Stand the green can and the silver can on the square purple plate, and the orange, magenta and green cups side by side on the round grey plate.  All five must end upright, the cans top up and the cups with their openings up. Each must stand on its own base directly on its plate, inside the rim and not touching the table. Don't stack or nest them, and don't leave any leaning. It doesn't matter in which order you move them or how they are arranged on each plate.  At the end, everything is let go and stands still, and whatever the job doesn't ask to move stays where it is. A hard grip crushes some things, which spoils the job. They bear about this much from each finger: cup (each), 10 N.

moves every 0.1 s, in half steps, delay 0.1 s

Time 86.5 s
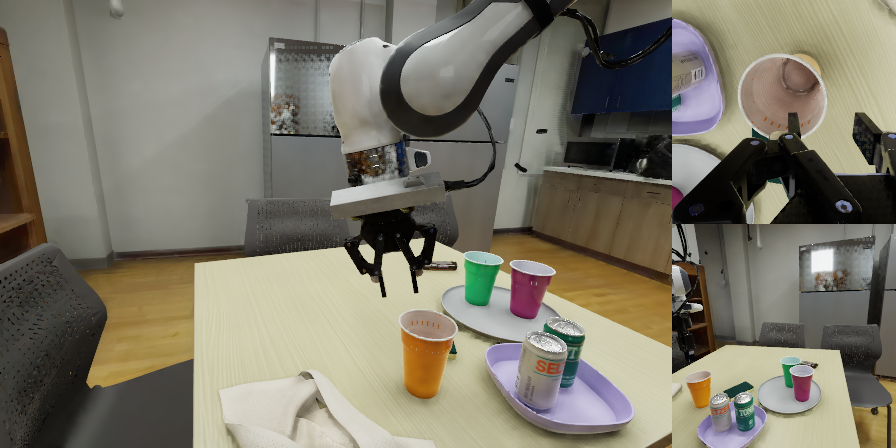C515 R525562363524597499404524511044e602434322

R488502506496498495500
R494498505
R498494503
R500490503
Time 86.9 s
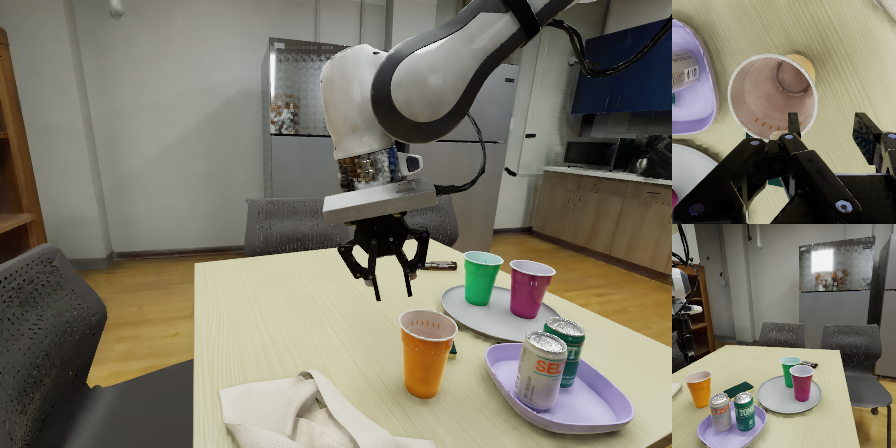C515 R524563364525597498404525510044e600436324

R502490504
R502490504
R500490503
R497494500
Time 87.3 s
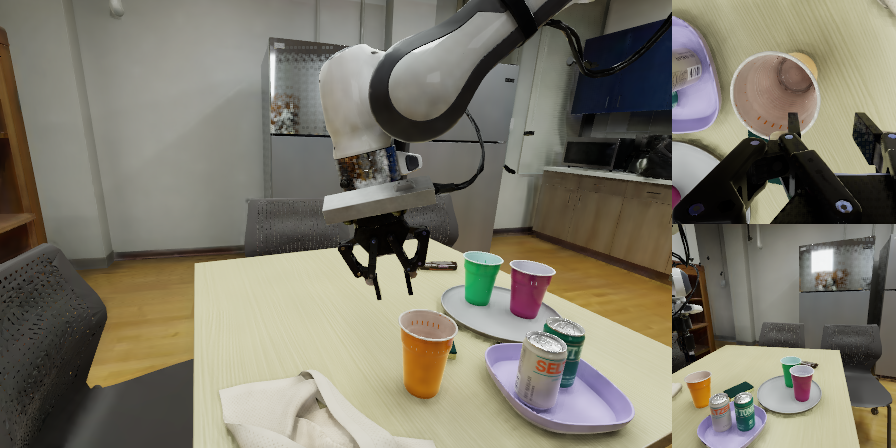C515 R524562364526596498404526510044e600436324

R497496498
R498500496
R499500494
R501500496
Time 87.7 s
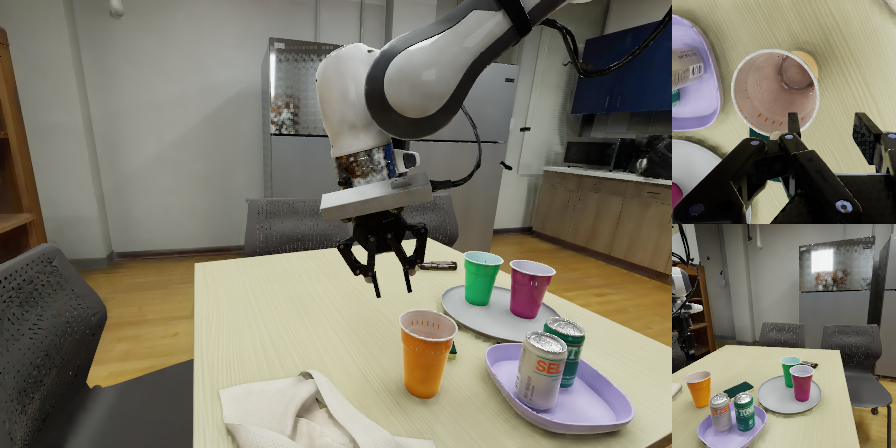C515 R524562365527596498404527510044e600436324

hold
hold
hold
hold
hold
